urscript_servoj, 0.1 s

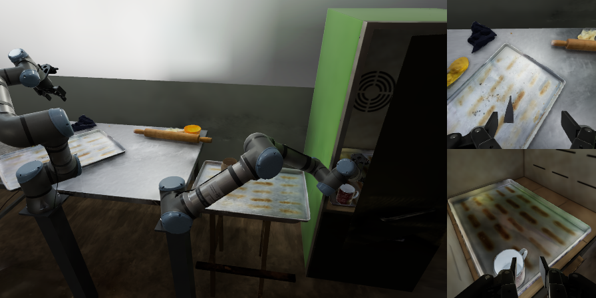R joints -158 -150 -60 -13 113 -19, 343 -1241 103, 62 -47 -63, -61 -79 -2, 36. L joints -45 -53 -110 -85 70 40, 377 409 433, 48 1 -88, 1 -100 0, 88. Camera -880 -711 965, 85 13 -52, 15 -99 0
servoj([-2.7502, -2.6149, -1.0526, -0.2307, 1.9803, -0.3401]) # right
rq_move(151) # right
servoj([-0.7825, -0.9307, -1.9237, -1.4821, 1.2259, 0.7057]) # left
rq_move(0) # left

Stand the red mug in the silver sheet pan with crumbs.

servoj([-2.7123, -2.8358, -0.8854, -0.0993, 1.9549, -0.2948]) # right
rq_move(152) # right
